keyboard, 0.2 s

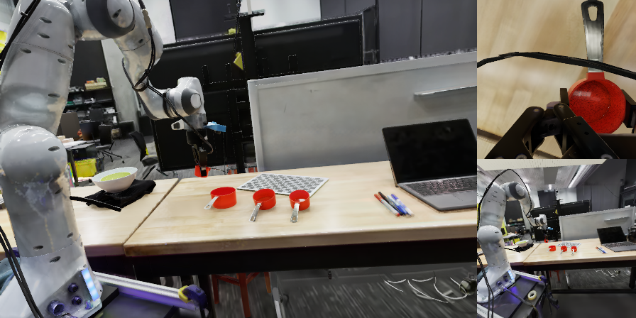R -176 299 1096, 0 100 0, 32 0 -95, 53. Camera 386, -3 23 97, 99 12 0

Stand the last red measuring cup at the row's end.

> d20 s13 e4 x40
